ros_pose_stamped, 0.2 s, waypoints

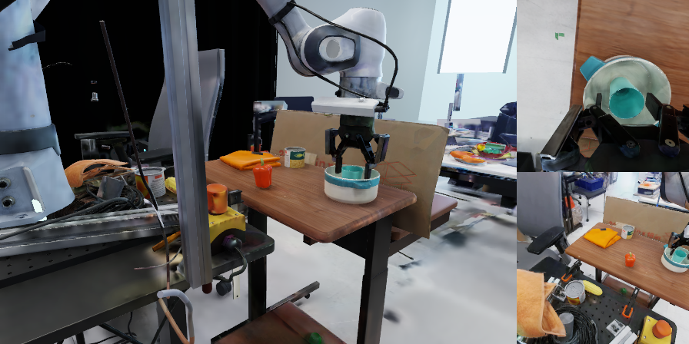R 618 -215 50, 0 0 -100, -23 97 0, 68. Camera 17 -674 268, 56 78 -28, 81 -58 0
pose: {position: {x: 0.6176, y: -0.2147, z: 0.0499}, orientation: {x: 0.118, y: -0.993, z: -0.001, w: 0.001}}
gripper: {position: 0.0683}

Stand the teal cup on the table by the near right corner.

pose: {position: {x: 0.6176, y: -0.2147, z: 0.0499}, orientation: {x: 0.118, y: -0.993, z: -0.001, w: 0.000}}
gripper: {position: 0.0281}
